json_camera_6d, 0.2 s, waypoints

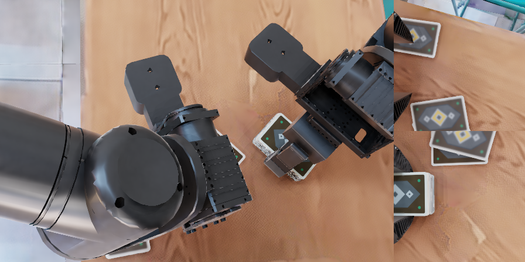R 126 24 733, -20 27 94, 65 -69 33, 53. L -44 90 669, -20 27 94, 92 -28 28, 69. Camera 696, 19 -27 -94
{"right": {"position": [0.126, 0.024, 0.733], "rotation": [-0.737, -0.675, 0.043, 0.648, -0.685, 0.333], "gripper": 0.053}, "left": {"position": [-0.044, 0.090, 0.669], "rotation": [-0.343, -0.919, 0.194, 0.917, -0.283, 0.280], "gripper": 0.069}}

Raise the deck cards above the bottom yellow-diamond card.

{"right": {"position": [0.142, 0.023, 0.735], "rotation": [-0.735, -0.677, 0.039, 0.648, -0.685, 0.332], "gripper": 0.047}, "left": {"position": [-0.030, 0.074, 0.682], "rotation": [-0.390, -0.902, 0.185, 0.900, -0.331, 0.284], "gripper": 0.070}}
